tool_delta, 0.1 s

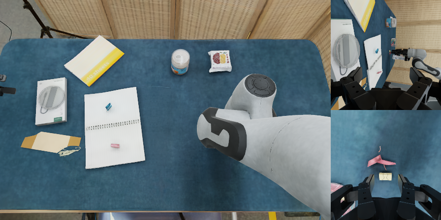R 219 784 244, 2 100 0, -98 2 -21, 44. L -525 667 357, 97 26 0, 26 -97 0, 85. Camera 824, -1 93 37, 100 1 0

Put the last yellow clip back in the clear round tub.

R495500516498500501501 L500500500500500500499
